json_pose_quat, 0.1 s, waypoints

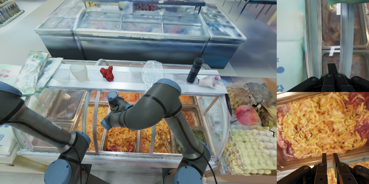R 460 122 382, 0 -1 -100, -98 22 0, 13. L 375 870 562, 45 0 -89, 0 -100 0, 1. Camera -66 -61 1406, 62 1 -78, 4 -100 2
{"right": {"position": [0.460, 0.122, 0.382], "rotation": [0.002, 0.626, -0.780, 0.002], "gripper": 0.013}, "left": {"position": [0.375, 0.870, 0.562], "rotation": [0.000, -0.972, -0.001, -0.234], "gripper": 0.001}}

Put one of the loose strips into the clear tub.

{"right": {"position": [0.464, 0.123, 0.352], "rotation": [0.002, 0.534, -0.845, 0.002]}, "left": {"position": [0.375, 0.870, 0.561], "gripper": 0.000}}
